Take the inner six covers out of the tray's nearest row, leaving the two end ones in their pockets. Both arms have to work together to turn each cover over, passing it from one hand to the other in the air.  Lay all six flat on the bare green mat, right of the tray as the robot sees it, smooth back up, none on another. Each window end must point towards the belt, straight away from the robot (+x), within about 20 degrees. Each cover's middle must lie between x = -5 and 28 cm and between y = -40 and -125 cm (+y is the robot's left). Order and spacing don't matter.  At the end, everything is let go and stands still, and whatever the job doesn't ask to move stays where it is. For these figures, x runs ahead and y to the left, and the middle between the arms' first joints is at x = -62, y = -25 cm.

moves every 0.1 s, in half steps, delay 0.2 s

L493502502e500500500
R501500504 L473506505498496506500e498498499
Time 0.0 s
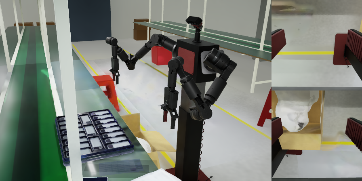C520 R456686793501600499464502593087e490654834 L547682587497600499465500594086e593655577

R501500504 L445516510496490511500e500498500
L419524511495488515500e497498501
L398532512493488519500e495496502
L381536510490488522500e495496502
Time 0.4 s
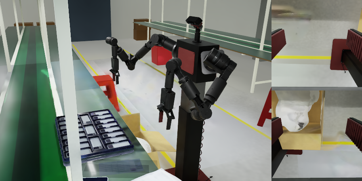C520 R456686793501600498464502593087e490654834 L538684589492600498462499592086e593655578

L371538510487490525500e494496504
L365538508485492529500e494498504
L364536510485496531500e496500505
L370532512482502532500e496500505
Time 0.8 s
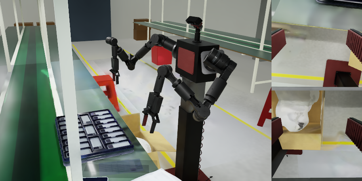C520 R456686793501600498464502593087e490654834 L512692592475596489455498589086e592655579

L379526518482506532500e496500505
L392522522483510528500e496500505
L408516526487512525500e496500505
L427512526488512521500e496500505
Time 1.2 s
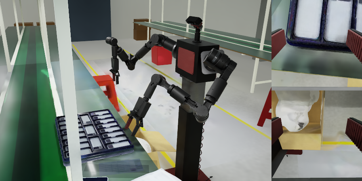C520 R456686793501600498464502593087e490654834 L485698595453586479457498590086e591655580

L447508523490510516500e497500503
L471504515495506509500e497500501
L490500505e500500500
hold
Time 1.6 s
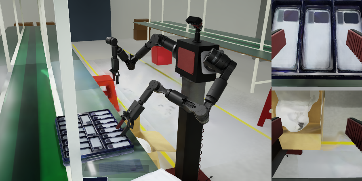C520 R456686793501600498464502593087e490654834 L472701601441577478465500594086e590655581

hold
hold
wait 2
R500500500500500500481 L501498498500500500460
R500500500500500500481 L503500499500500500460
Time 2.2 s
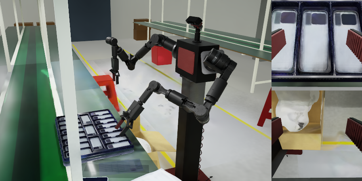C520 R456686793501600498464502593087e490654834 L471701601440577478465500594086e590656581

R500500500500500500486 L503500499500502500460
Re493488525 L503500499500502500465
R500500500500500500505e491484531 L505500498500502500484
L504500499500502500495
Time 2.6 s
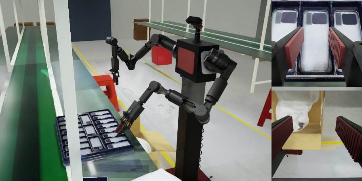C520 R456686793502600498465502594064e490654834 L471701601440577478465500594033e591655581

L503500499
L503500499
Re492486527
Re493486525
